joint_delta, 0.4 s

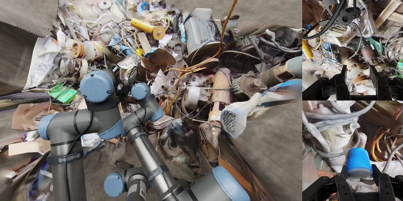R joints -40 -114 -90 -53 77 -30, 589 188 164, 32 2 -95, 93 -21 31, 49. L joints -66 -80 -94 -67 97 140, 528 340 440, 38 31 -87, -87 45 -22, 45. Camera 348 85 1009, 21 6 -98, 26 -96 -1

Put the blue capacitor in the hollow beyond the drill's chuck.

R499472512516499488460
